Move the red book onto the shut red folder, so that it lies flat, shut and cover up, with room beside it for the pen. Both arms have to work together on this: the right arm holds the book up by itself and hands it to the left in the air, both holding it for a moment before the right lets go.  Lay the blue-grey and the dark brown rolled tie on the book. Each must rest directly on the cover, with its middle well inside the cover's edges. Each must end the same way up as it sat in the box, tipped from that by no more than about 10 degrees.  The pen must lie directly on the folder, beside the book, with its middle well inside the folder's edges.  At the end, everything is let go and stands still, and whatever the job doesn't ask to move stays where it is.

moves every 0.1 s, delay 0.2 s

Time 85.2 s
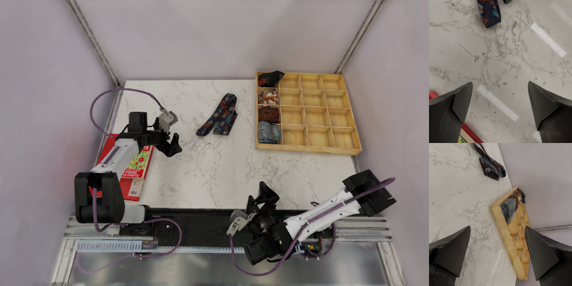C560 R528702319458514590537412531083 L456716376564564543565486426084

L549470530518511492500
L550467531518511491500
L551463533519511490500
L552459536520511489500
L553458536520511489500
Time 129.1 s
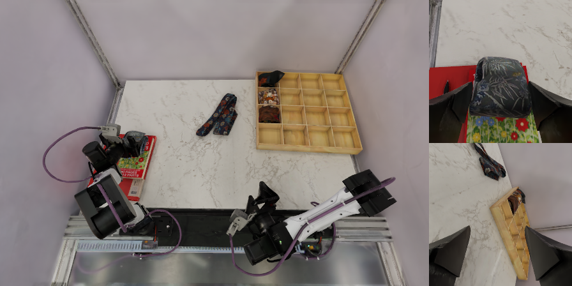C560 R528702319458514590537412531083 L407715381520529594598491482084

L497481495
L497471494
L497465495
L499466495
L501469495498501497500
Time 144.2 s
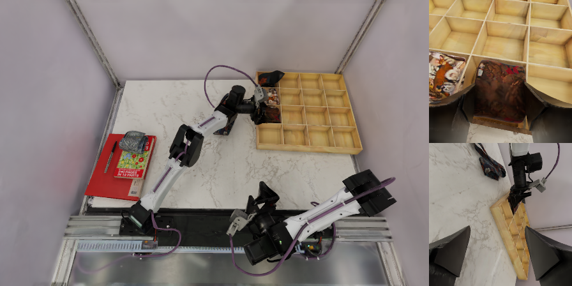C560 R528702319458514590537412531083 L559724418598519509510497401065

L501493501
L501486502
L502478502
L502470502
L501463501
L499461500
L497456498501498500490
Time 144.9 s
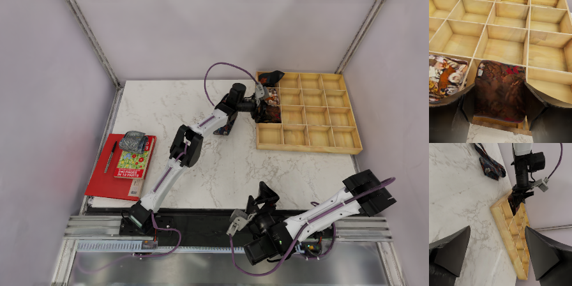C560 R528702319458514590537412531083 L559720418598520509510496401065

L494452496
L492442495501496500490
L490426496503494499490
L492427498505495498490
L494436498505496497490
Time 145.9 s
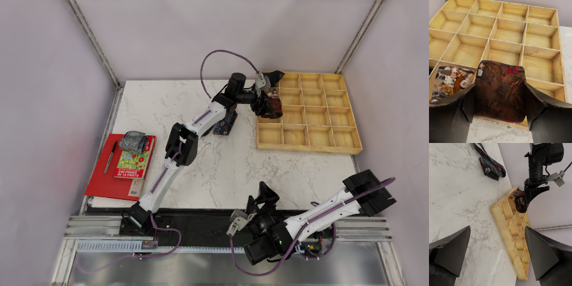C560 R528702319458514590537412531083 L557706417597522512513495401065

L498472500503499498490
L500475500504500498490
L500485500
L500496501
L500505500
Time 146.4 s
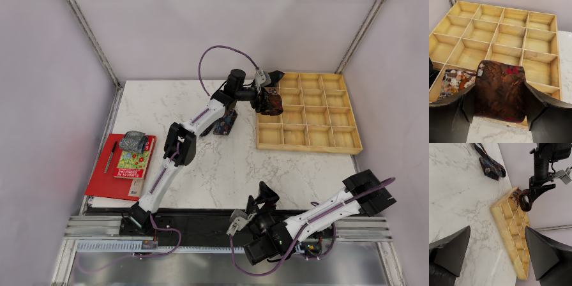C560 R528702319458514590537412531083 L556699417597520514515496401065

L501507500
L501506500
L501506500
L501505501
L501505501
L501505501
L501506501
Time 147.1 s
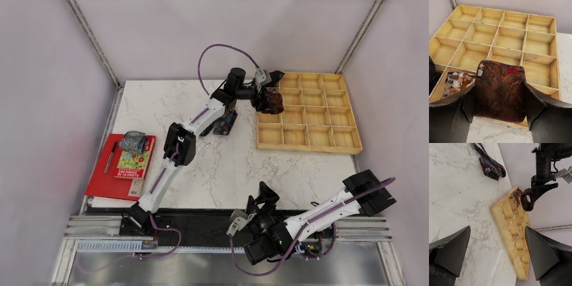C560 R528702319458514590537412531083 L556698417597520514515497401065

L500508500
L500509500
L500509500
L491506497498498500490
L481503494498496500490
L472498490498495500490
L468472491503494497490
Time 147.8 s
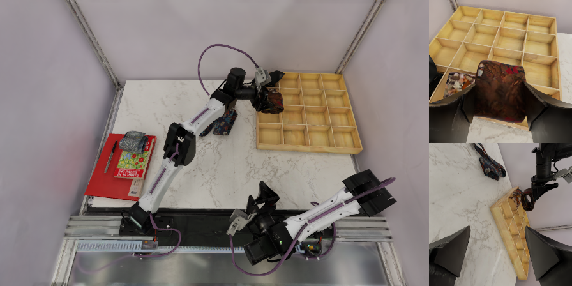C560 R528702319458514590537412531083 L556701417597521513515496401065

L466447496509492493490
L464439498511490492490
L463446495510489493490
L462459491507489494490
L460470488505488495490
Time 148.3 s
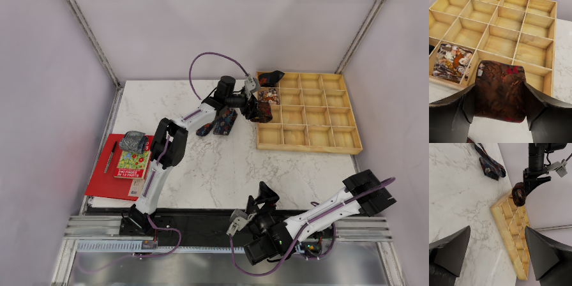C560 R528702319458514590537412531083 L544703411595526518521493402065

L458475487504487496490
L457474487504485496490
L456471487504485495490
L456470487505485495490
L456471487505485495490
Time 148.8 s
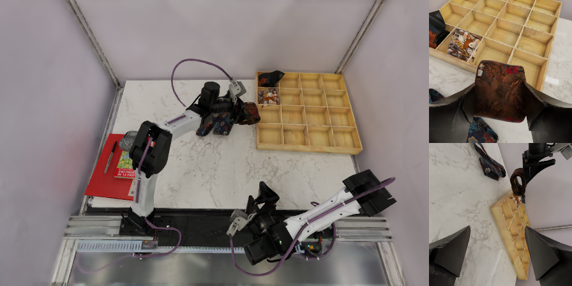C560 R528702319458514590537412531083 L529699405592525530533494406065

L456475487504485495490
L456478486504485495490
L455480486503485496490
L455480485503485496490
L455481485503485496490
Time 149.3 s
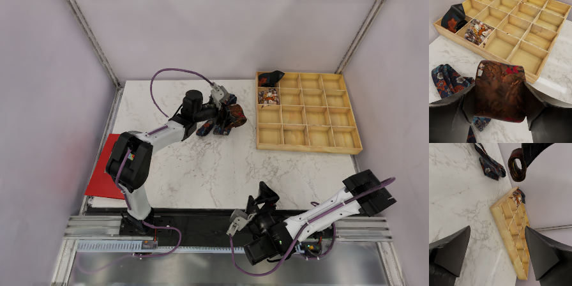C560 R528702319458514590537412531083 L512695399587523544546495412065

L455482485503485496490
L455485484502485496490
L455487484501485497490
L455489483501485497490
L455491482500485497490
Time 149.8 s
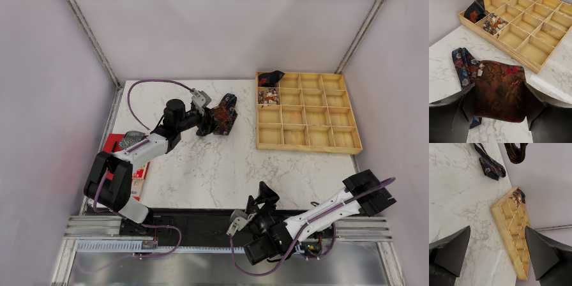C560 R528702319458514590537412531083 L496690392579521557559496420065

L455496481499486498490
L454500481497486498490
L454502481496486499490
L455504480496486499490
L456506479495486499490
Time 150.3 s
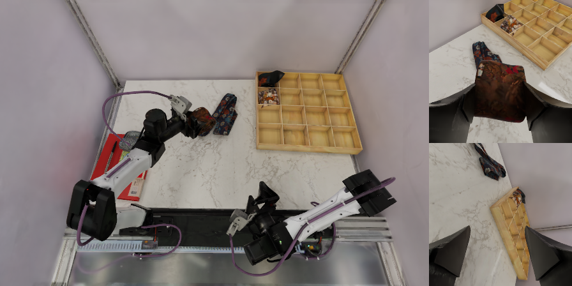C560 R528702319458514590537412531083 L480685386570517569571497429065

L456508478495486498490
L455509478494486498490
L455510478494486498490
L456510478494487498490
L458512477493487498490
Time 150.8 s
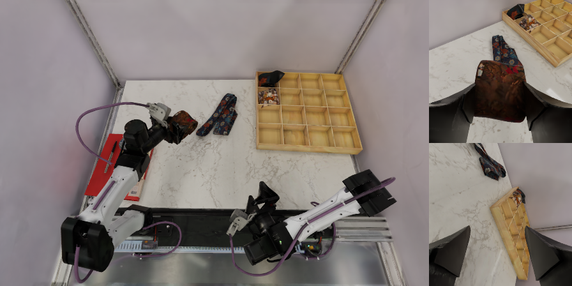C560 R528702319458514590537412531083 L462681379558515580581497442065

L459514475493489498490
L462516475493490497490
L463518474493491497490
L465519474493492497490
L467519473493493497490
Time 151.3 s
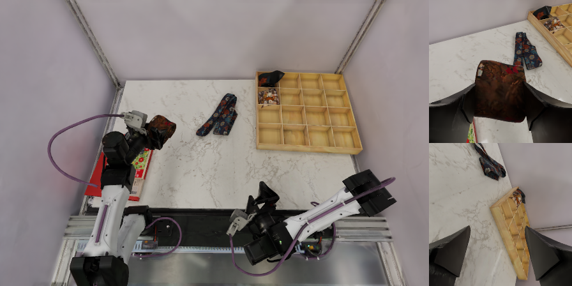C560 R528702319458514590537412531083 L443679373540514590591497460065

L468519473493494497490
L469521473493495497490
L471520474494495497490
L472517474495496496490
L473515474496497496490
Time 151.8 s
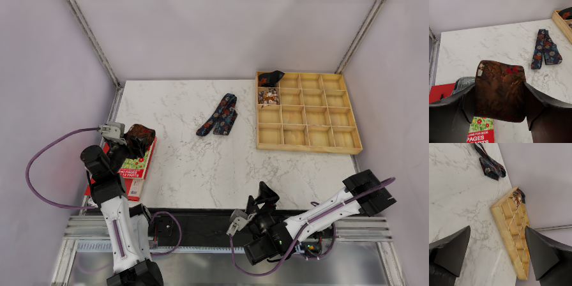C560 R528702319458514590537412531083 L425679364523515596597496477065

L474513475497497496490
L476516477498498496490
L478519479499500496490
L481520482499501497490
L490531489500503497490
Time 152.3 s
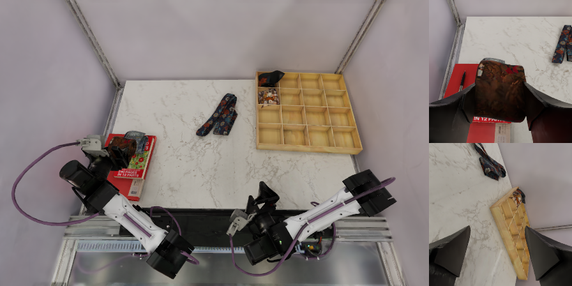C560 R528702319458514590537412531083 L409684355508519598600494493065

L500539495500505497490
L506547499501506497490
L505548501501504497490
L503540503502504499490
L502533504502503500490
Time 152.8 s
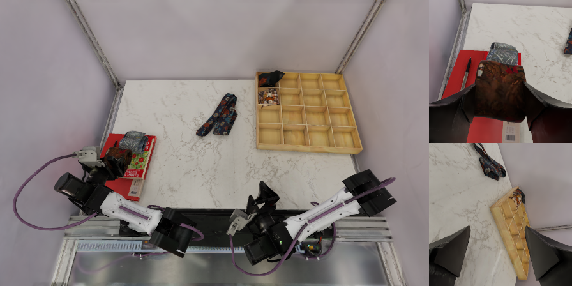C560 R528702319458514590537412531083 L403696351506521598600492496064

L501526504502503500490
L502522503502503500490
L503519503502503499490
L504517503502503498490
L506515503501503498490
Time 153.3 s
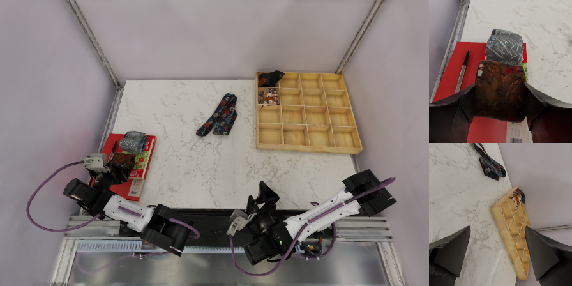C560 R528702319458514590537412531083 L402707352505521598600493496064

L507514504501503497490
L508514504501503496490
L507516503500502495490
L506515502500501495490
L506512501500501496490
